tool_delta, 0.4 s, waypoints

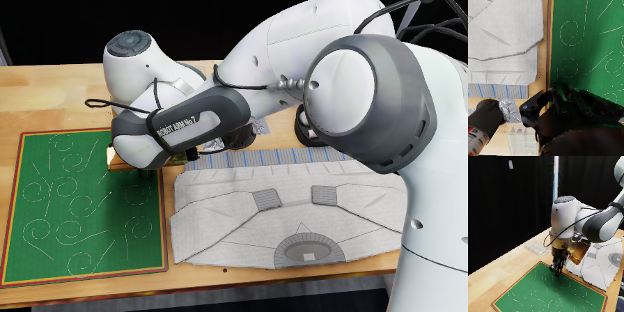R -121 834 548, 0 100 -1, -99 0 -15, 16. Camera 856, 6 81 58, 100 -8 0

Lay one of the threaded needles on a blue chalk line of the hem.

R496501509500500501499
